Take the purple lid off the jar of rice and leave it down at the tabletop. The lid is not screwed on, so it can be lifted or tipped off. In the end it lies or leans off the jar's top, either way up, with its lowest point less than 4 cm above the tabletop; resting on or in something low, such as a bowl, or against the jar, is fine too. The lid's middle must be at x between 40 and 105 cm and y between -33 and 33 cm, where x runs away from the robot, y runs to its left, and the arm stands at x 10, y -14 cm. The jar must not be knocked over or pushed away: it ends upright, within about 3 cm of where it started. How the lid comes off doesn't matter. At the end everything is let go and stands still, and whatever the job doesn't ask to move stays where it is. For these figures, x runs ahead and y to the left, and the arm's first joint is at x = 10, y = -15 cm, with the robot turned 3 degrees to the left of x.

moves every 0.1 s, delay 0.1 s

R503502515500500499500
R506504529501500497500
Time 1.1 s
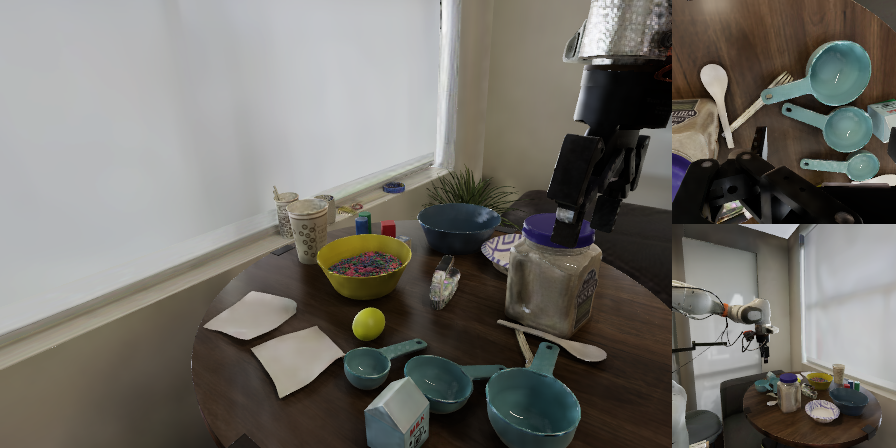C522 R562553348484599495423484438089e677488295

R507504531501500497500
R507504540501499496500
R507502545501498496500
R507501550502498496500
R505500539501498496500
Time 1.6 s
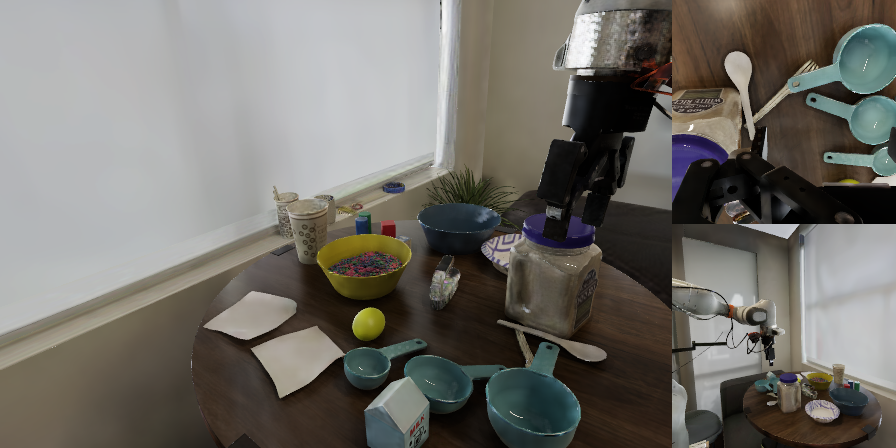C522 R565556360488599496422488439089e674487298

R506500540501498496500
R506500542501498495500
R509500547501498495500
R507499537501498495500
R508499539500498495500
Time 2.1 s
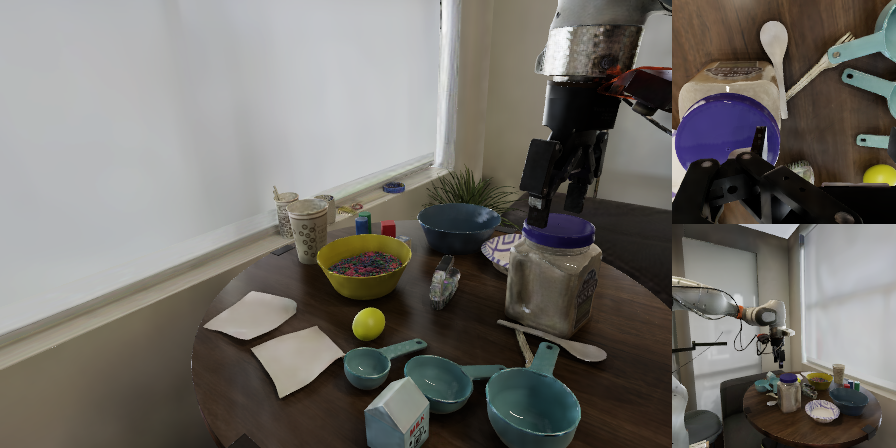C522 R567558375491600498421492439089e669487304

R508499539500498495500
R509499540500498495500
R509499538500498495500
R507498533500498495500
R506497527500498495500
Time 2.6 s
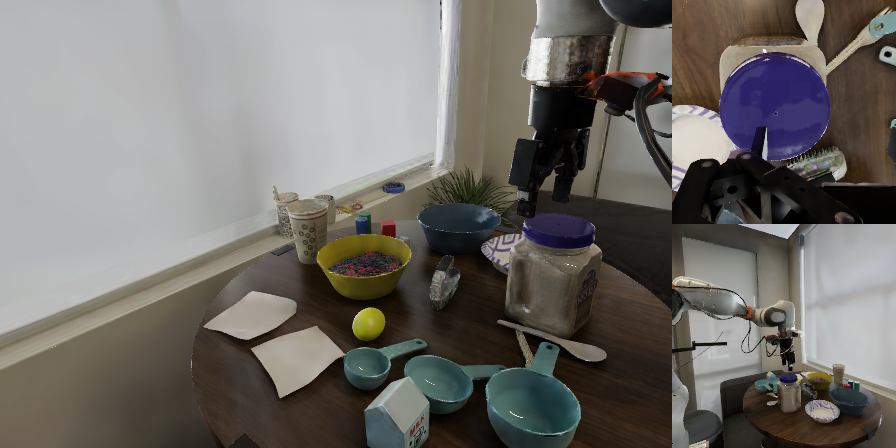C522 R570560387495600500421496439089e664487309

R505496522500498496500
R505496518500498496500
R505496516500498497500
R505496515500498497500
R505496515500498497500
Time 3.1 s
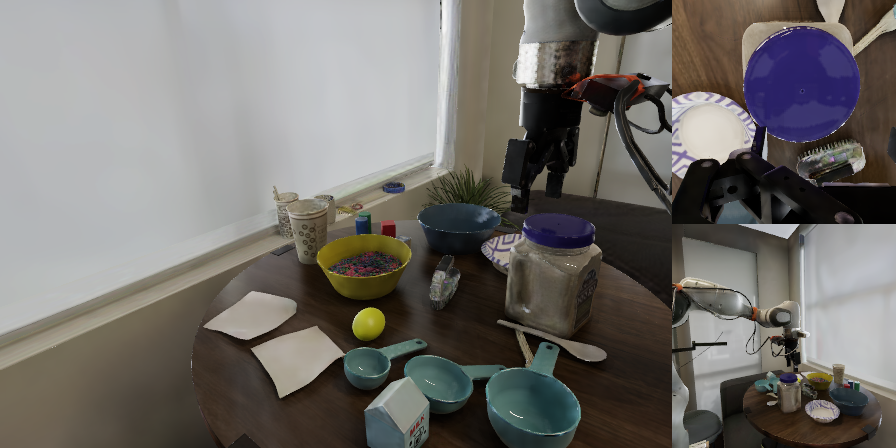C522 R570561393497600500421498438089e662487313

R505496515499498497500
R505496513499498497500
R505495510499498498500
R504495508500498498500
R504495505500498498500
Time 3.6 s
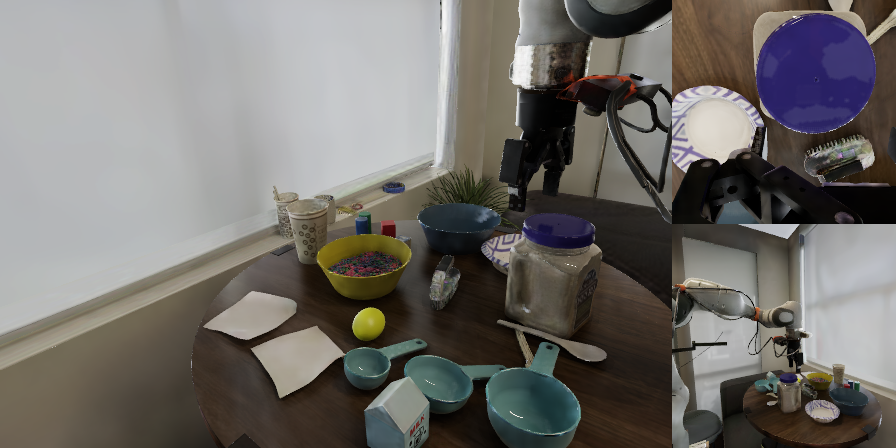C522 R571561395498600500421499438089e660487314

R504494504500498498500
R503495504
R503495504
R502497503
R501499502
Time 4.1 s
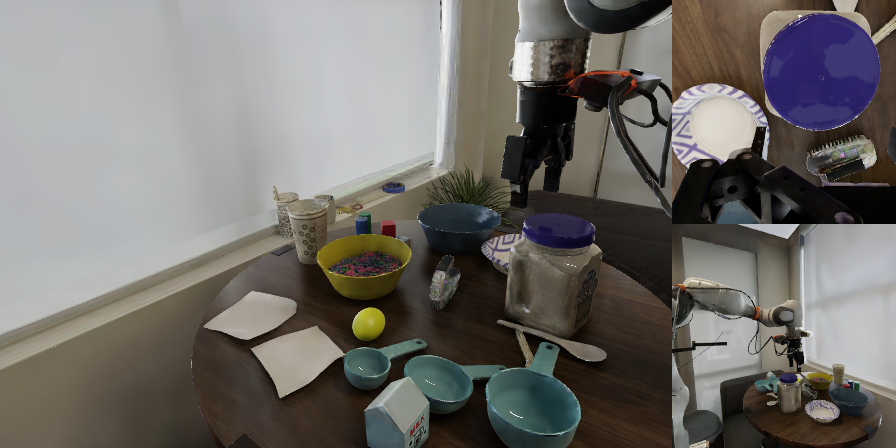C522 R572560396500600501422500437089e660487315

hold
hold
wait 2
R499509500
R499517500
R499518500
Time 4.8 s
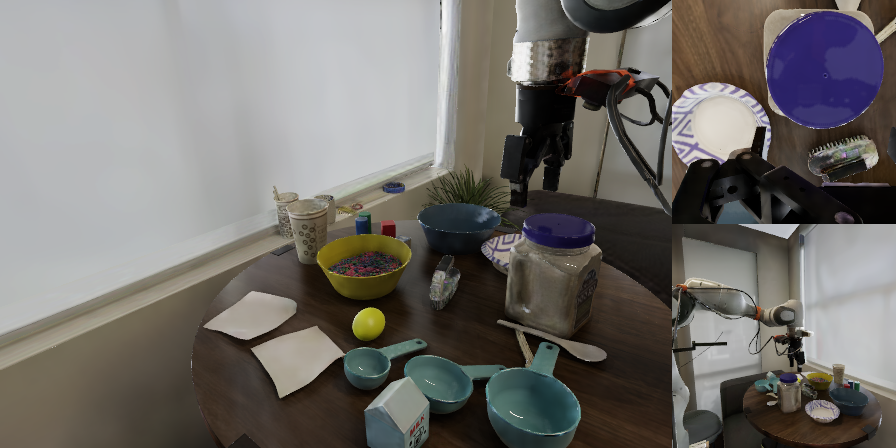C522 R572560397500600500422500437089e659487315

R500522499
R500522499
R501521498
R501519497
R501514498
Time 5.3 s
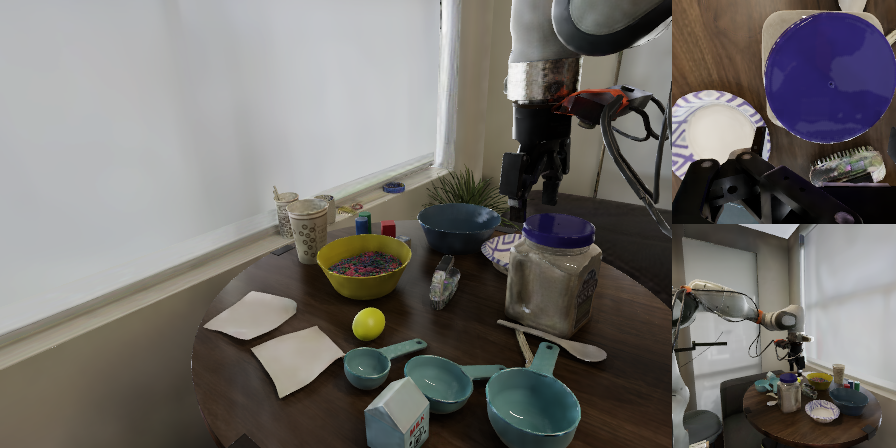C522 R572566396502600498422500437089e658487317

R502510496502500502500
R504508494502500502500
R505507493502500503500
R506506491503500503500
R505505492503500503500
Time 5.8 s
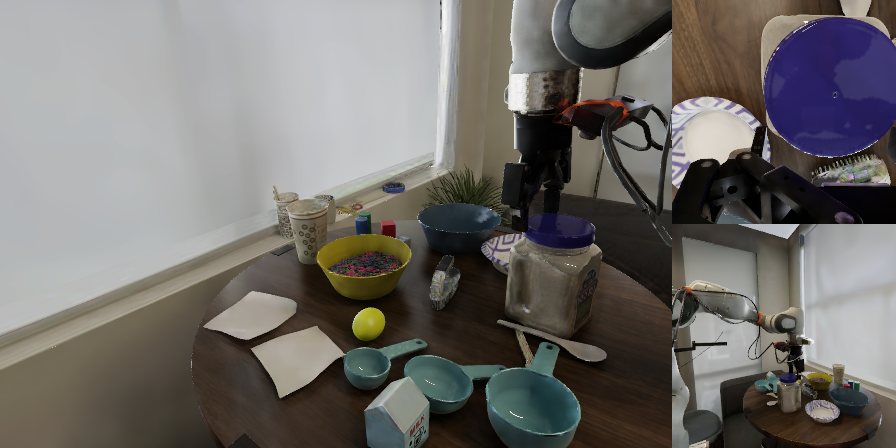C522 R573569395503600498423501437089e659487316

R504503493503500503500
R503502494503500503500
R502502495502500503500
R501503495502500503500
R501503495
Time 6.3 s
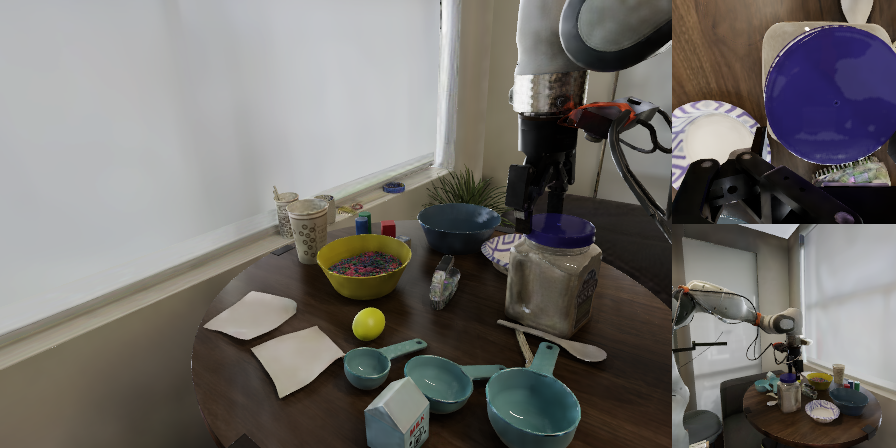C522 R574569395501600499423501437089e660487315

R501502495
R501502495
R501502496
R500502497
hold
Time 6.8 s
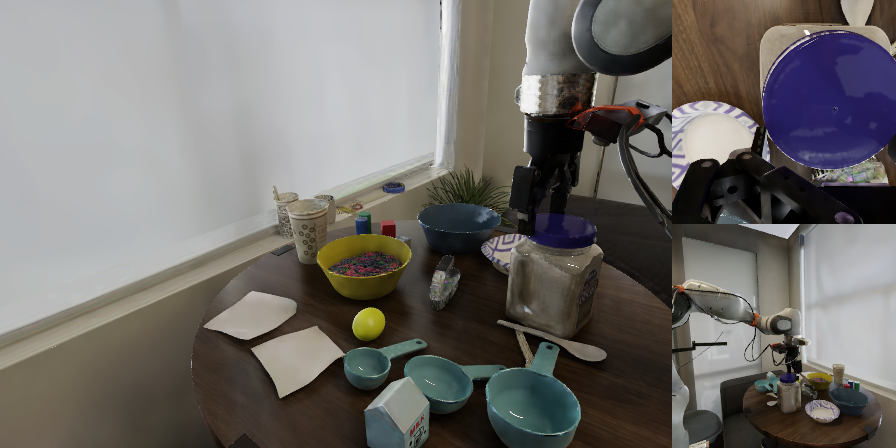C522 R574570394500600501423500437089e662487313

hold
hold
R499501500499500500460
R499501500499500500460
R499501500499500500460
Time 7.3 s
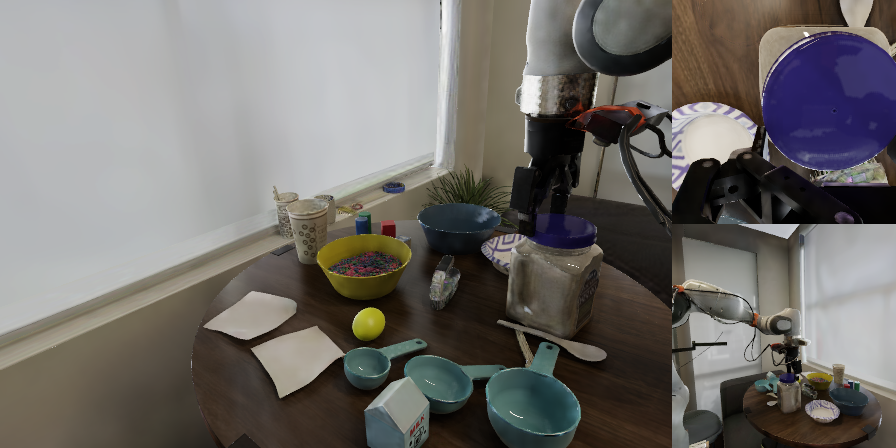C522 R574570393500600501423500437088e662487313

R499501500499500500460
R499501500499500500460
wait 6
R500495500
R500488500
R500480500
R500471501
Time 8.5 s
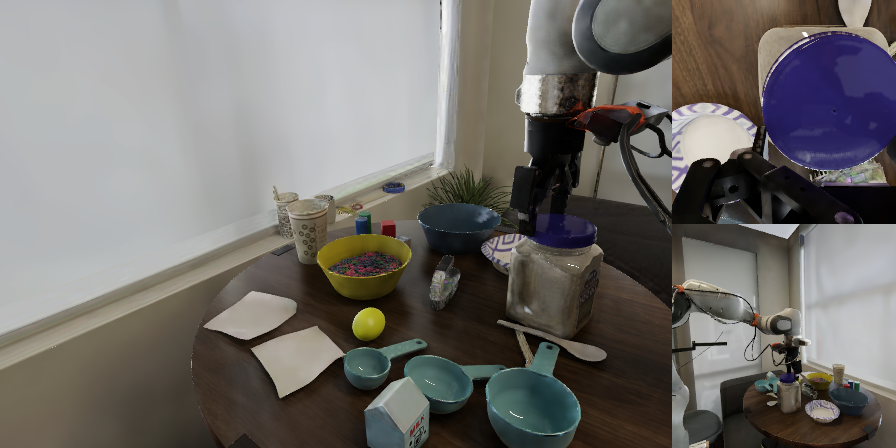C522 R574569393500600499423499437088e662487313

R499472502
R499477503
R500484504
R500488504
R500489504
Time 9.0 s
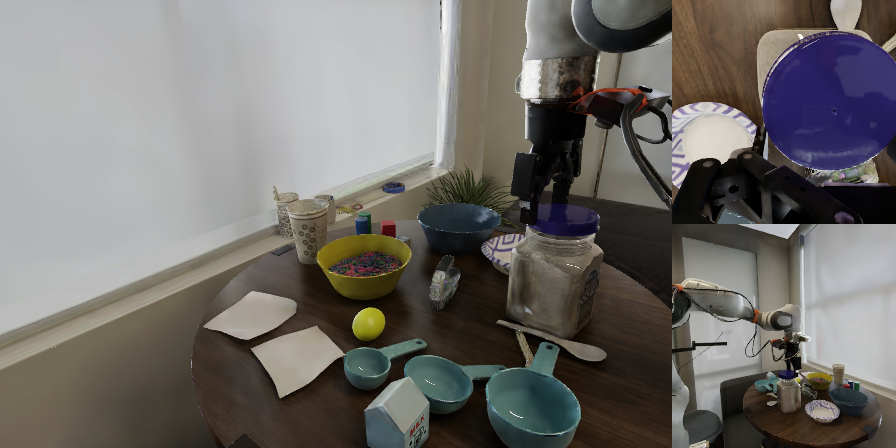C522 R574565393500600498423498437088e662487313

R500489504
R501490504
R501493503
R502496502
R503498502
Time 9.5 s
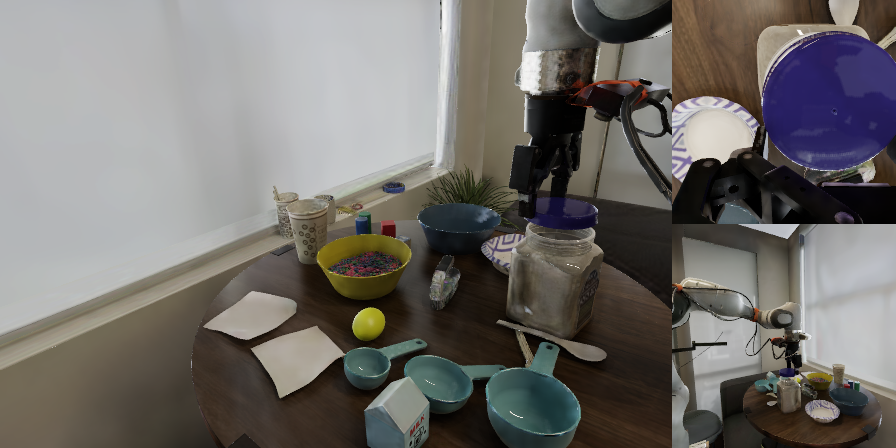C522 R573563393499600499423498437088e662487313

R503500501
R503500501
R502500500
hold
hold
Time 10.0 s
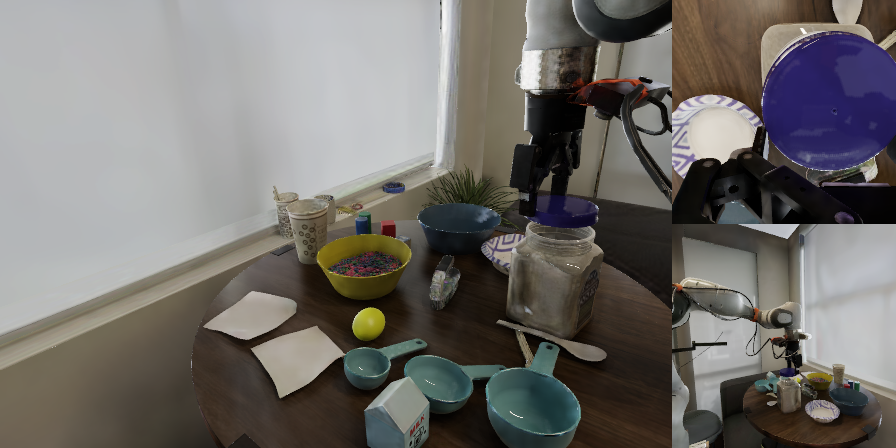C522 R574562394500600499423499436088e662487313

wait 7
R514501506
R528501512
R530501513
R537500516
R540499517
R544499519
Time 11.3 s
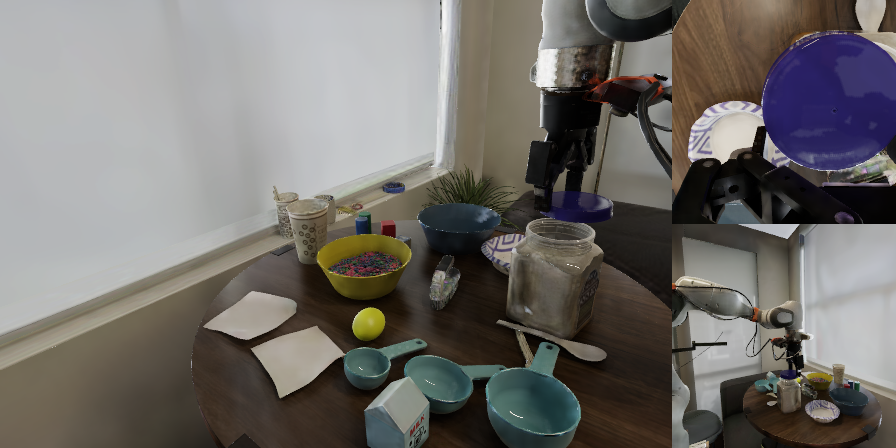C522 R582562398500600500422500438087e664487311

R535500514
R535504514
R536508515
R540512518
R531510515
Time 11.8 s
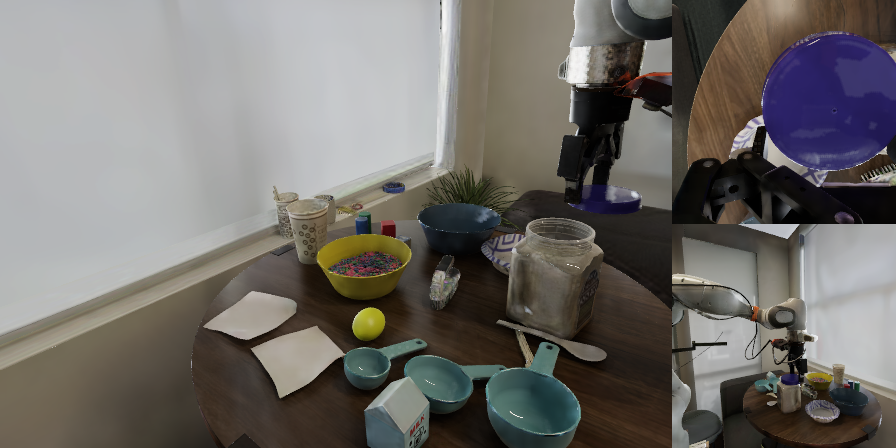C522 R596563404501600499422500438087e668486309

R526519514
R522528514502498502490
R522537515502498502490
R517530513502498502490
R512534511502499502490
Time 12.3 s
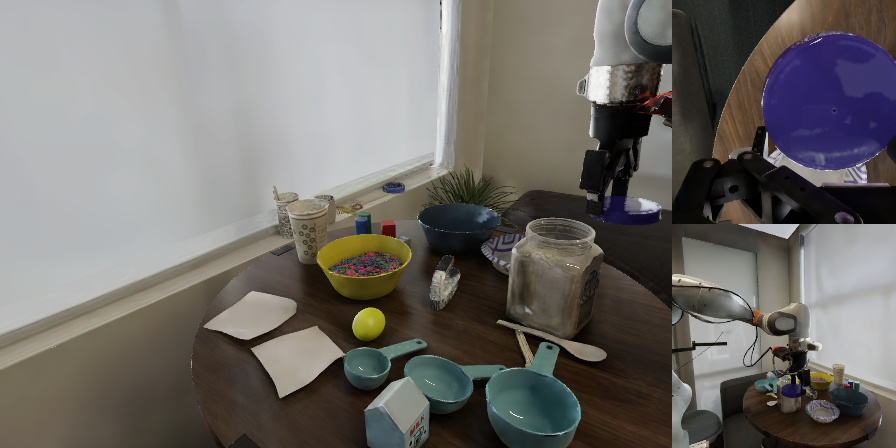C522 R608572408502600498422500438087e669487309

R506538509503499502490
R503545509503498502490
R501538508502498501490
R501540509
R500540510
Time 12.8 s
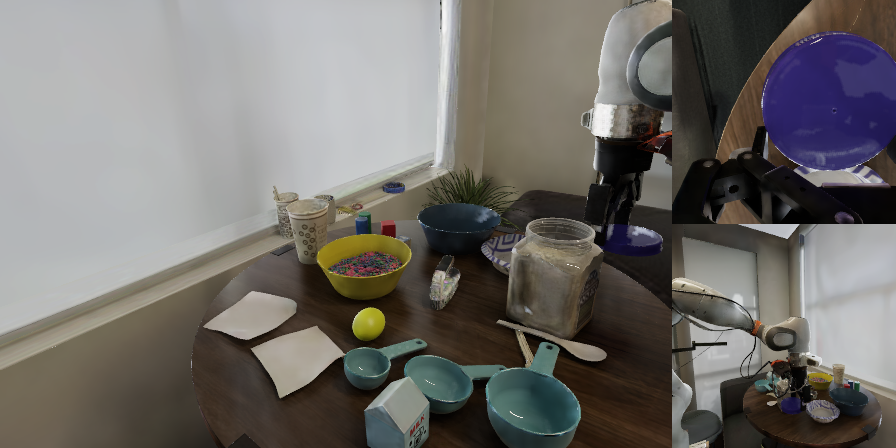C522 R610585408502600498422500438087e669487311

R499541510
R500539510
R500534509
R500528510
R499523510
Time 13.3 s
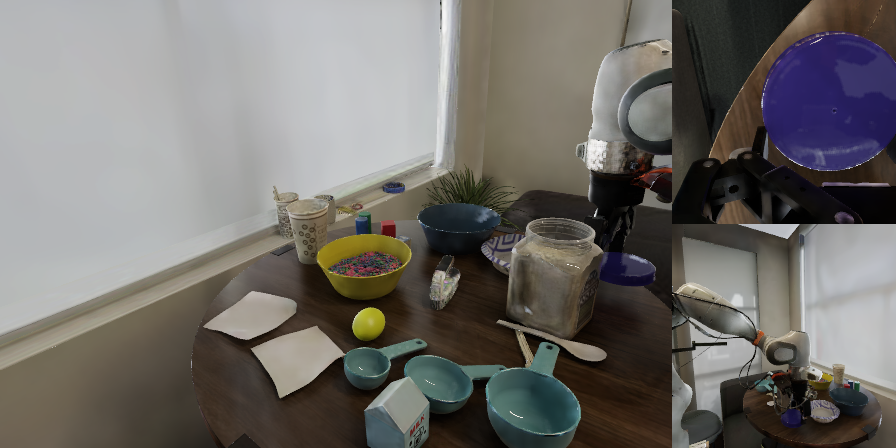C522 R610597408502600498422500437087e667487314

R499519510502499502490
R499516509
R500514509
R500514509
R500514509
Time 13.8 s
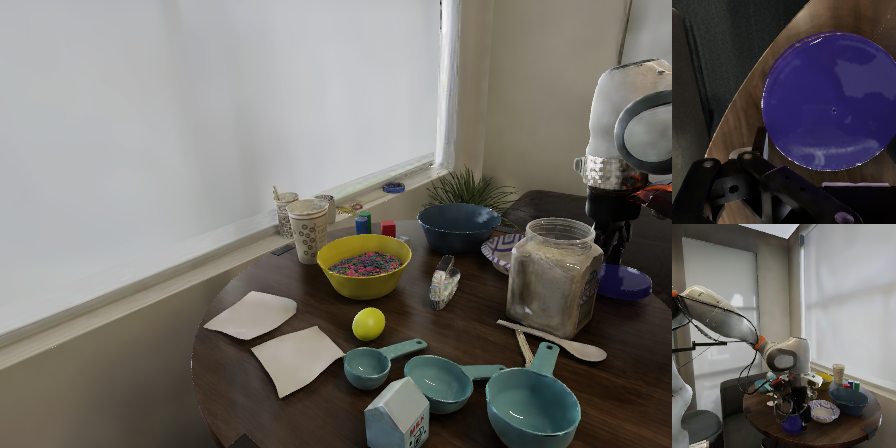C522 R610603408502600499422501437087e665487316

R500513509
R500510509
R499507509
R499505509
R499504509
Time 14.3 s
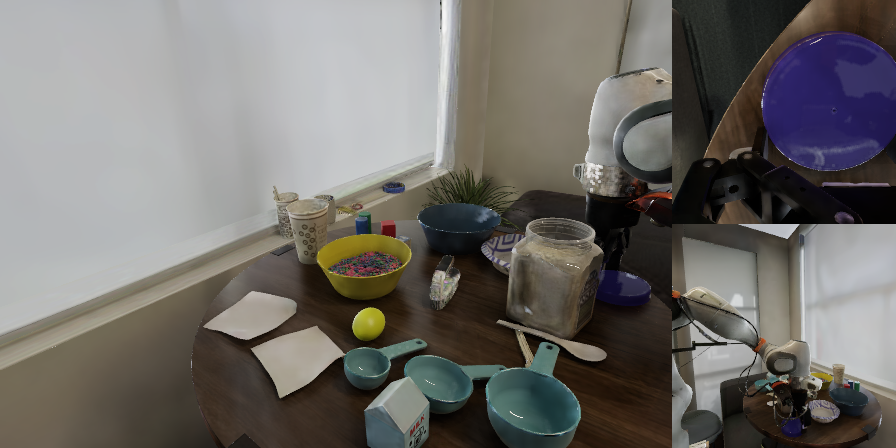C522 R609605408502600499422501437087e664487317

R500504508
R500503505
R499502502
R499502501
R498502500
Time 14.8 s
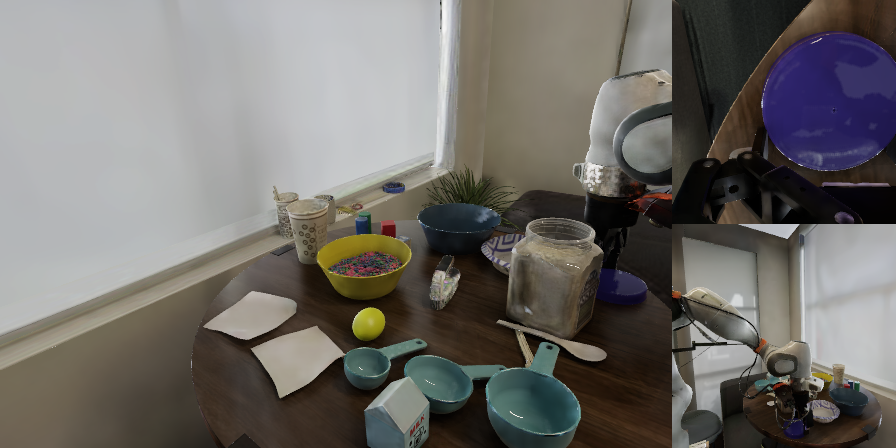C522 R610605410500600500423501437087e664487318

R498502500
R499501500
R499501500
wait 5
R499501500500500500514
hold
hold
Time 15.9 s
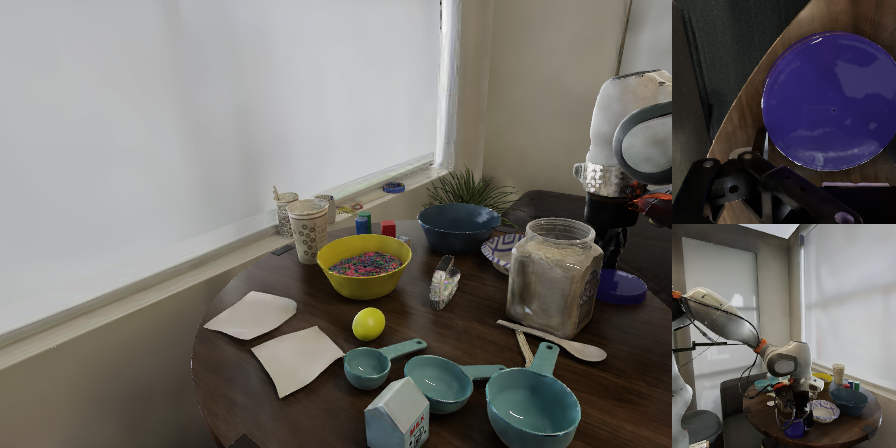C522 R610606410500600500423500437089e664487318

hold
R499497499
R499494499
R500494499
R500494499
R500494499
R500495498
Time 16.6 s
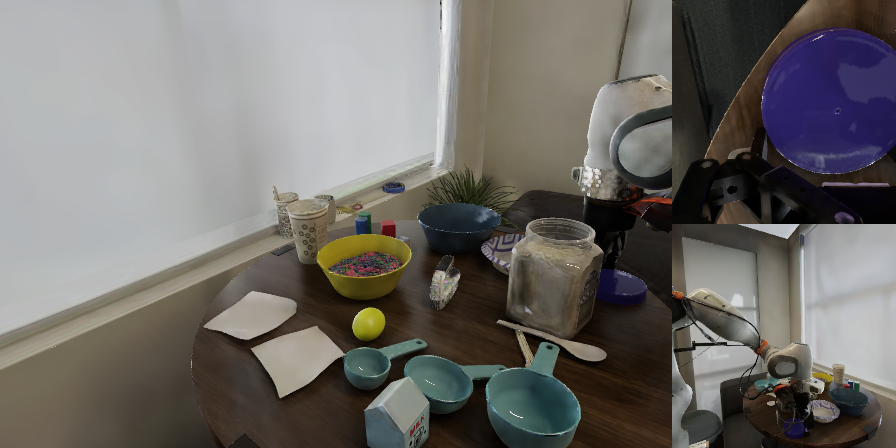C522 R609607411500600500422500437089e663487319

R495490504
R491485510
R491466509
R494449506
R496443503
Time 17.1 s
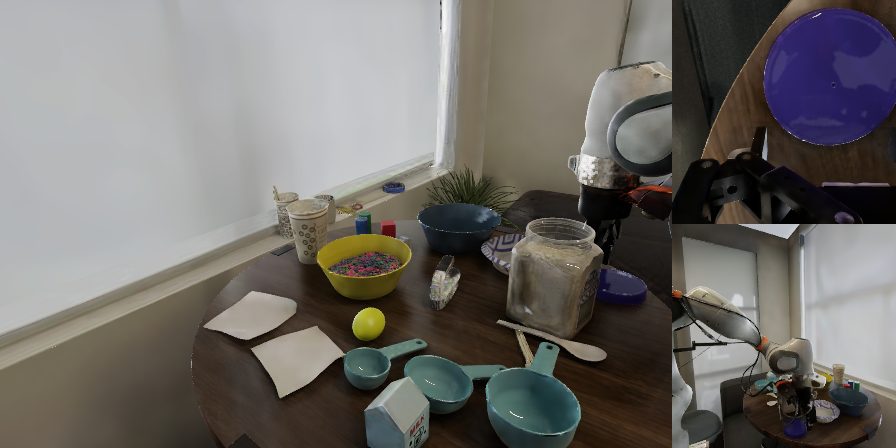C522 R607599414499600502423501436089e664487317

R498442500
R500460497
R501479496
R501495496497501499500
R501503496497501498500
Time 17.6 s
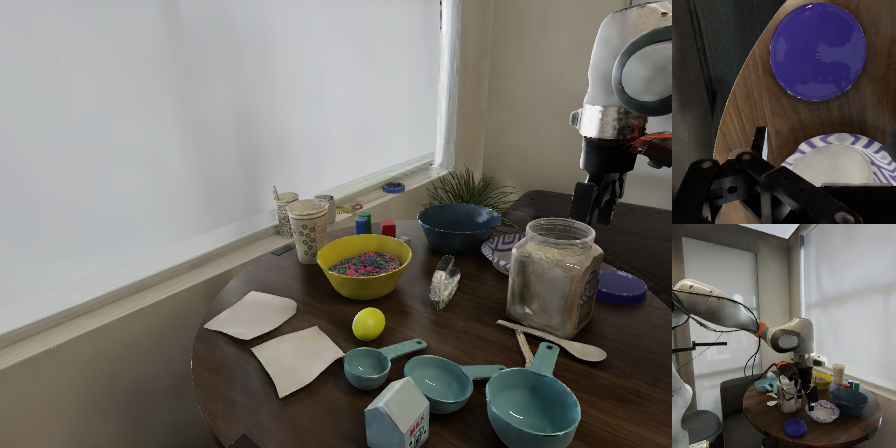C522 R606583414498600502423500436089e667487314

R501505497497501498500
R500504499
R499503501
R499501502
R499500502
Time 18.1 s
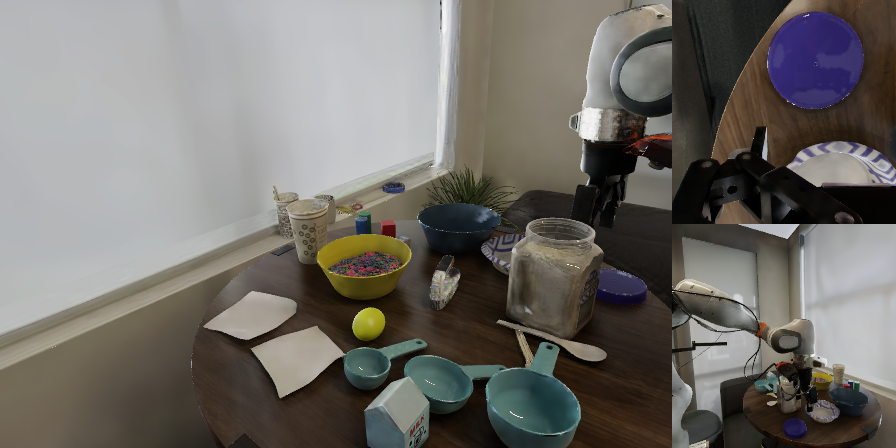C522 R607585413500600500423500436089e666487314

hold
hold
hold
hold
hold
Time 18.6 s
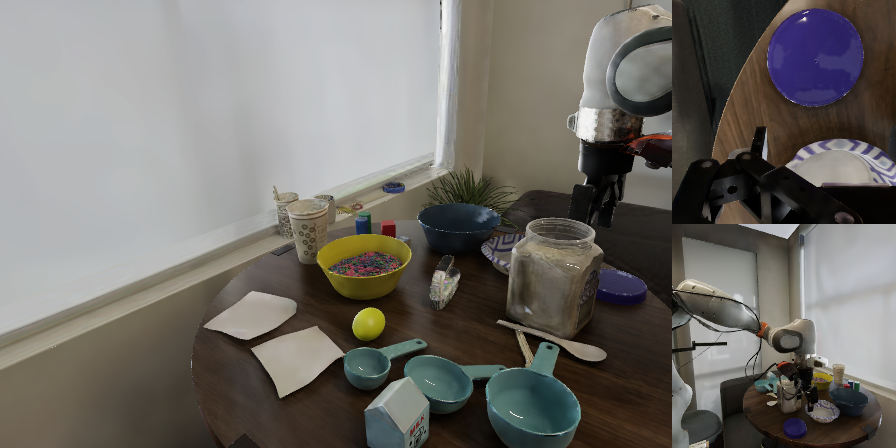C522 R606585414500600500422500437089e666487315

hold
hold
hold
hold
hold
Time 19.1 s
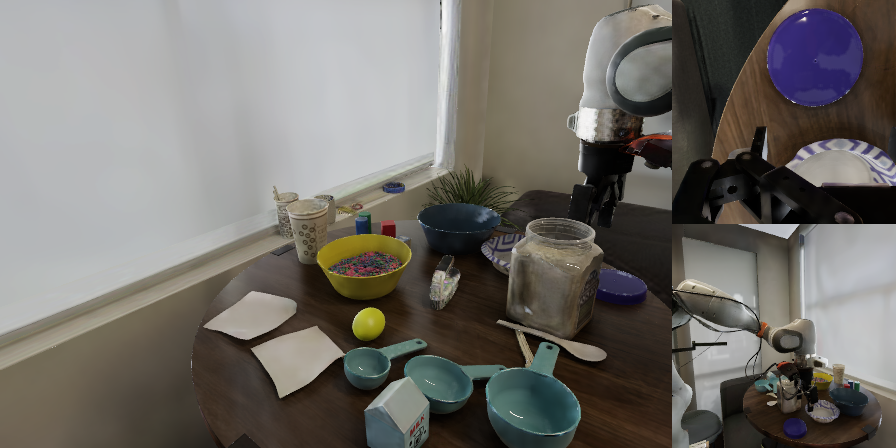C522 R606585414500600500422500437089e666487315

hold
hold
hold
hold
hold
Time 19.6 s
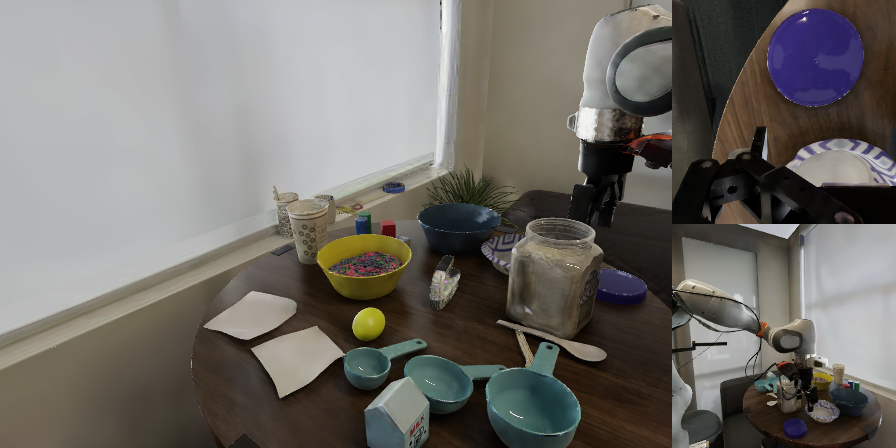C522 R606585414500600500422500437089e666487315

done
